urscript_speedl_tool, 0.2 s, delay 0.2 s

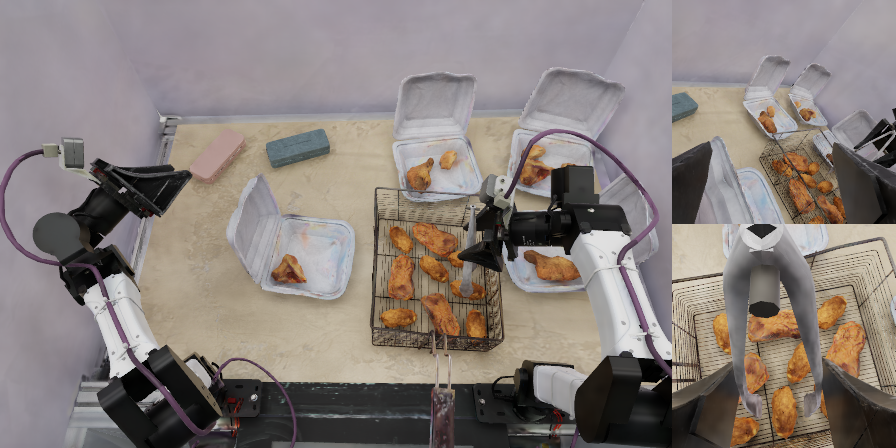R 195 761 396, -87 42 25, 28 2 96, 58. L -302 609 457, 61 -13 79, 60 -57 -56, 87. Camera 986, -5 87 50, 100 5 0

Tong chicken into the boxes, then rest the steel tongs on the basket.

speedl(in_tool([-0.056, -0.003, 0.013, 0.00, 0.01, -0.01]), a=5) # right
rq_move(95) # right
speedl(in_tool([0.000, 0.000, 0.000, 0.00, 0.00, 0.00]), a=5) # left
rq_move(0) # left
